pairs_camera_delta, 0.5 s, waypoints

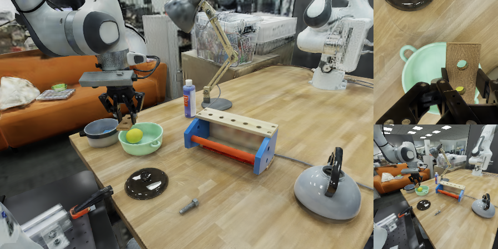R -190 -13 712, 6 87 48, -99 0 13, 40. Camera 446, -5 -88 -48

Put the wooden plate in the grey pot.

position x=-111 y=-1 z=+95 rotation rx=-0.4 ry=+0.0 rz=+0.4 grip=-40
